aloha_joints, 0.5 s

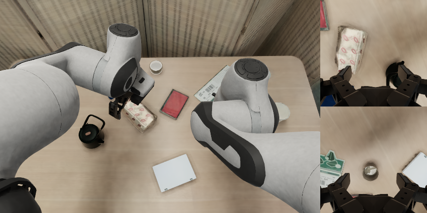R joints -2 -14 13 -155 6 141 80, 392 -179 160, 0 1 -100, -87 49 1, 85. L joints -8 3 -7 -133 5 124 55, 447 139 161, -18 13 -98, -85 48 22, 85. Camera 121 -3 880, 42 2 -91, 2 -100 -2
[-0.143, 0.056, -0.129, -2.314, 0.095, 2.159, 0.964, 1.00, -0.040, -0.246, 0.229, -2.699, 0.098, 2.454, 1.394, 1.00]

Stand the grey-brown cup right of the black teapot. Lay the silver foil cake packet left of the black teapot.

[-0.175, 0.265, -0.149, -2.139, 0.162, 2.133, 1.010, 1.00, -0.059, -0.084, 0.280, -2.655, 0.051, 2.570, 1.599, 1.00]
